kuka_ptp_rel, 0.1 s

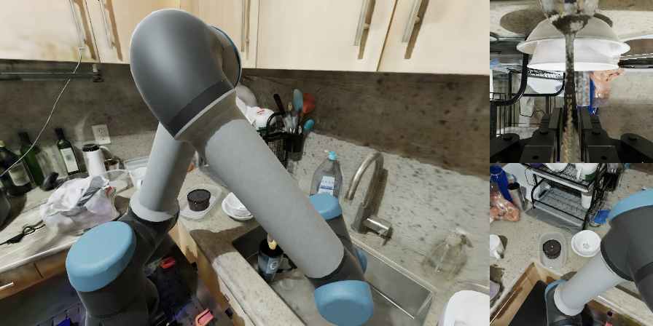R joints -234 -65 114 -73 -41 18, 448 -75 132, 25 93 -26, -97 26 -1, 12. Camera 3 -397 579, 63 66 -42, 73 -68 3

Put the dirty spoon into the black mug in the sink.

PTP_REL {A1 -0.06, A2 0.71, A3 0.09, A4 -0.76, A5 -0.06, A6 -0.04}
GRIP(0.0)
